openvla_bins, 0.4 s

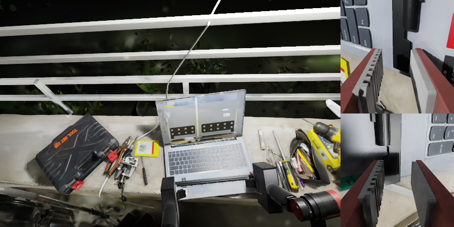R 328 249 749, 6 6 100, -12 -99 7, 20. L 4 293 769, 3 -10 99, 13 99 9, 20. Camera 844, -11 -52 -85

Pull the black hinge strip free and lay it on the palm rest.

127 129 111 127 128 129 75 126 129 111 128 128 128 75
